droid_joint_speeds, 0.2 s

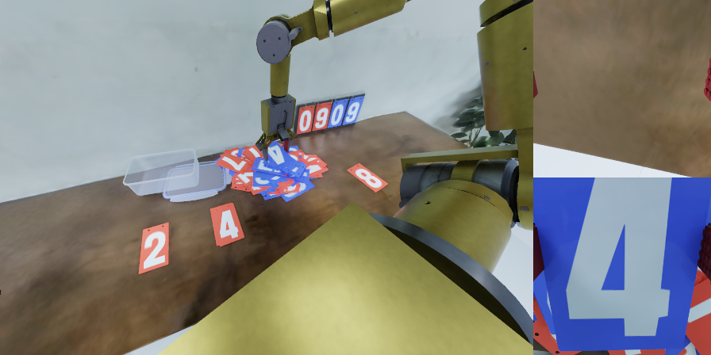R joints 48 81 -51 -84 -34 -69 48, 432 -348 123, 0 0 -100, 12 99 0, 77. L joints -143 -81 108 -106 -41 150 -42, 439 437 105, 0 0 -100, 0 -100 0, 83. Torso joints 322. Base. Head -35 48. Camera 51 -34 557, 54 -38 -75, -59 -81 -1

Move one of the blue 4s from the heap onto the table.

[0.44, 0.22, 0.20, -0.20, 0.36, -0.12, 0.57, 0.13, 0.00, 0.00, 0.00, 0.00, 0.00, 0.00, 0.00, 0.00, 0.000, 0.000, 0.000, 0.00, 0.00, 0.00]
